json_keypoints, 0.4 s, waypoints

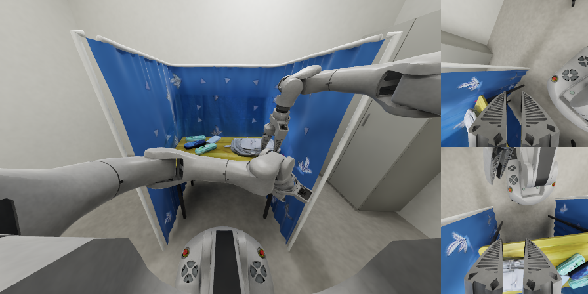R 370 -246 237, 22 1 -98, 12 99 3, 60. L 177 -288 107, 39 -46 -80, -52 61 -61, 39. Base. Camera -240 23 576, 89 0 -46, 0 -100 0
{"right": {"points": [343.8, -247.1, 354.2, 364.7, -286.1, 235.7, 374.7, -206.7, 238.4]}, "left": {"points": [130.4, -232.9, 202.9, 162.0, -270.5, 89.5, 192.5, -306.2, 125.2]}, "base": [0.0, 0.0, 0.000]}

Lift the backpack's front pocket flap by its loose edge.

{"right": {"points": [343.8, -246.9, 354.2, 364.7, -286.1, 235.8, 374.7, -206.7, 238.3]}, "left": {"points": [130.6, -232.7, 202.9, 162.0, -270.5, 89.6, 192.5, -306.3, 125.3]}, "base": [18.8, -4.6, 0.016]}
